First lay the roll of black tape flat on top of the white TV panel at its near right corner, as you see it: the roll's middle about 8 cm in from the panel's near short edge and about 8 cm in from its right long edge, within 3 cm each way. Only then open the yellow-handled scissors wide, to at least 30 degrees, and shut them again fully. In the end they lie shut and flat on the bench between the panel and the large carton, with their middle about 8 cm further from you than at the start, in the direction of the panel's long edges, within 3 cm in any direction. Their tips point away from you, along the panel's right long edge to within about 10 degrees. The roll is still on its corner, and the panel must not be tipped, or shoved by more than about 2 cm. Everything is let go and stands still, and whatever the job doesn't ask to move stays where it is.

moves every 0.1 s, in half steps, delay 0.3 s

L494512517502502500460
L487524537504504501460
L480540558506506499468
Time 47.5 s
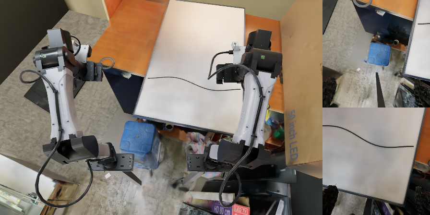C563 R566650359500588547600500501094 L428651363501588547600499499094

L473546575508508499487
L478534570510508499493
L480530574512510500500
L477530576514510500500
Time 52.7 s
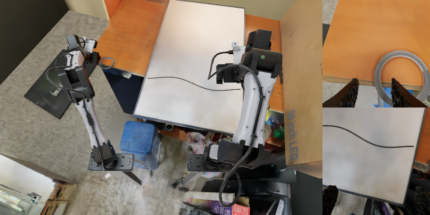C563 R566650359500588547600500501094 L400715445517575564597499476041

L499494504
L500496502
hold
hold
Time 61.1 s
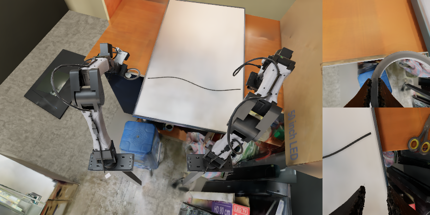C563 R607688368507597524590504456029 L451714417533582547588492453011

R560524517499520494500 L552402521536508499490
R561524515499520496500 L554402522537508497490
R563524515499522494500 L556404520537508497490
R570532516499524494500 L567408511535510497490
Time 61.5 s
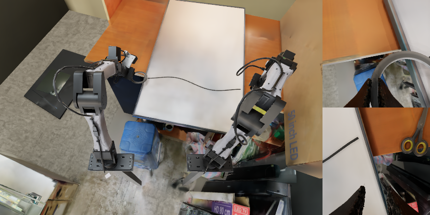C563 R613694369508597521586503449029 L461714412536581546585492447011

R559528510497520495500 L558406520535508495490
R557530510499518496500 L560406520535508495490
R559532510499516494500 L560408519535508493490
R565540509499516494500 L571410512535508493490
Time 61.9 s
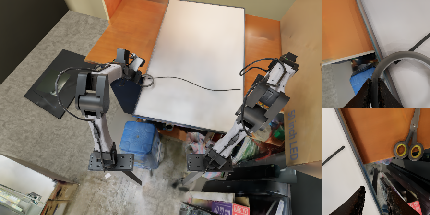C563 R619700371509598518582503443029 L472714407538581544581493442011

R555534508499514494500 L560408519535508493490
R551530507501510492500 L564408519536508491490
R548526507503508492500 L566406521536506491490
R550532507503506492500 L575408515534508491490
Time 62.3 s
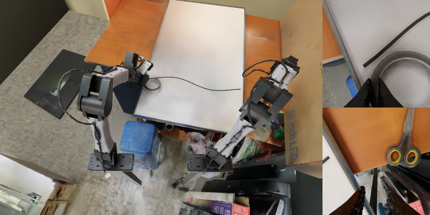C563 R625707371509598515579502439029 L482714401541582541577493437011

R542530504501506494500 L566408519534506489490
R536528503 L566408519532506486490
R530522502 L568410518532506486490
R530524500 L581408513532508486490
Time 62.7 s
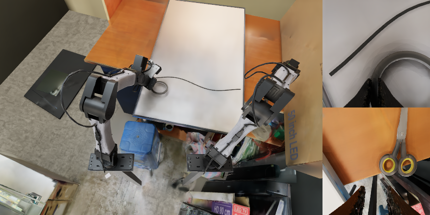C563 R629711372511598516577502437029 L492714396543581539573494432011

R527522498 L570410518532508486490
R523518497 L572410516531508484490
R517514496 L574412516531506484490
R515512496 L585414512531508484490
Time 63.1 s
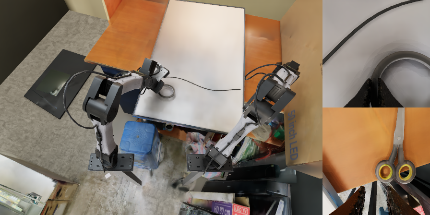C563 R632713372512598517577502436029 L502715391545581537569495428011

R513512496 L574414516529506484490
R513512494 L578416519529506482490
R511510495 L582418522527506482490
R509506495 L594418519527508482490
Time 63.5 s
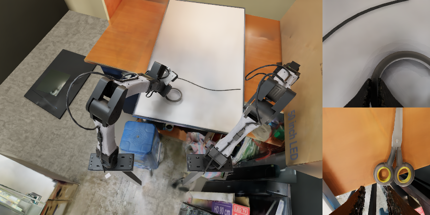C563 R632714373512598517577502436029 L512714385547581535565495424011

R506502499 L585418524527506482490
L588426522525506481490
L588432520523506481490
L600434518523508481490
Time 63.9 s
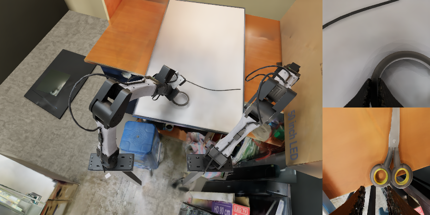C563 R633715372513598516577500436029 L522713380549580533560496420011

L590430521523506481490
L592428521523506479490
L594428519521506479490
L607430515521508479490
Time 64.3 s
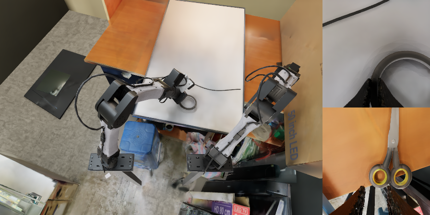C563 R634716372513598516577500436029 L531714375551581530555497417011

L593432515521506479490
L591432513519506480490
L593434513517506480490
L608432509517508480490
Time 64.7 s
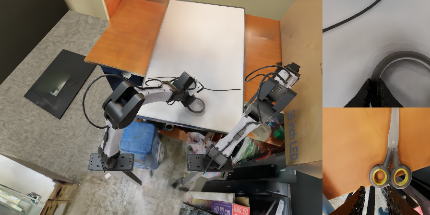C563 R634716372513598516577500436029 L542714370553580529550497414011

L588436506515506482490
L585442500514506484490
L585444500512506486490
L599444498512506484490
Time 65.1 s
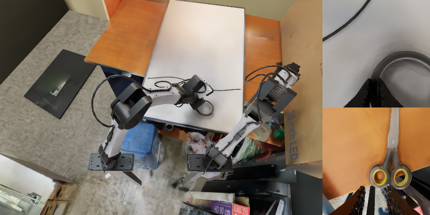C563 R634715372513598516577500436029 L554713366557578527546498411011

L585442502512506484490
L583446498510502485490
L583448499510498485490
L587450502510496485490
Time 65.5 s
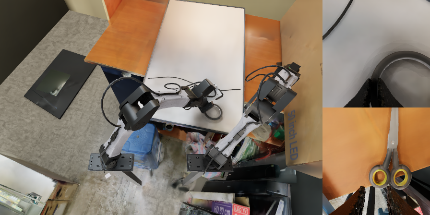C563 R634715372513598516577500436029 L566714361558578524541498409011

L570450504510496485490
L557458508510496485490
L550462517510494485490
L550462519510494483490
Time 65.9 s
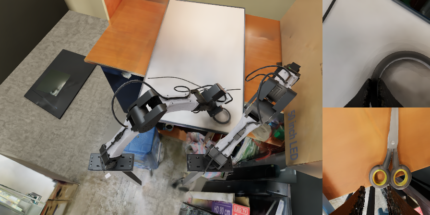C563 R634715372513598516577500436029 L574715357558578524540499408011

L550460519510496483490
L548456517510498483490
L544460518510498483490
L538466519510498483490
